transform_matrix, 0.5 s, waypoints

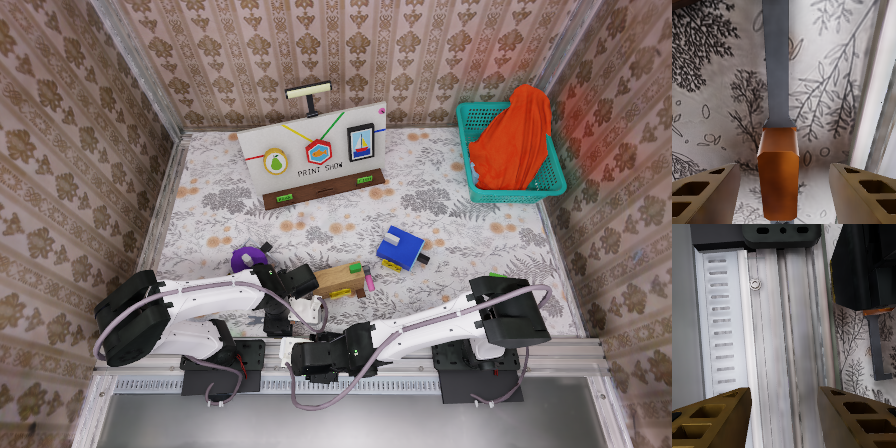R -16 80 75, 14 45 -88, 99 -8 12, 37. L 86 161 19, 0 1 -100, -100 -1 0, 50. Camera -165 4 949, 49 2 -87, 0 -100 -3
right matrix: 0.020 0.990 0.140 -0.016 0.891 -0.081 0.447 0.080 0.453 0.115 -0.884 0.075; gripper: 0.037
left matrix: 0.007 -1.000 -0.002 0.086 -1.000 -0.007 0.006 0.161 -0.006 0.002 -1.000 0.019; gripper: 0.050

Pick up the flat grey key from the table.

right matrix: 0.020 0.990 0.139 -0.016 0.890 -0.081 0.448 0.080 0.455 0.115 -0.883 0.075; gripper: 0.038
left matrix: 0.006 -1.000 0.003 0.089 -1.000 -0.006 0.005 0.161 -0.005 -0.003 -1.000 0.015
